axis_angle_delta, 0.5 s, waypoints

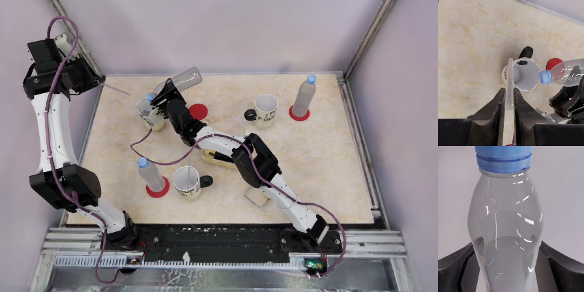R 515 180 207, 88 47 -7, -5 24 97, 53. L 438 386 331, 81 -4 -58, 18 -93 31, 9. Camera -150 -35 966, 48 4 -88, 2 -100 -4

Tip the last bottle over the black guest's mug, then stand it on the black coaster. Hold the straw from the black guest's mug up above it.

right position: 0.5 1.8 -0.1; rotation: -0.45 0.64 -0.62 0.2; gripper: 4.1
left position: -0.1 0.0 -0.1; rotation: -0.26 0.96 0.05 0.4; gripper: 0.0
